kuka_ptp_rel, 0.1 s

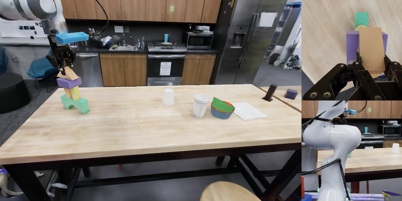R joints -2 1 2 -108 0 111 -75, 575 -2 223, 0 0 -100, -96 27 0, 36. Camera -56 -470 470, 86 8 -51, 11 -99 3

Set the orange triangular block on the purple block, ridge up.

PTP_REL {A1 0.01, A2 0.11, A3 0.01, A4 0.03, A5 -0.02, A6 0.10, A7 0.03}
GRIP(7.3)
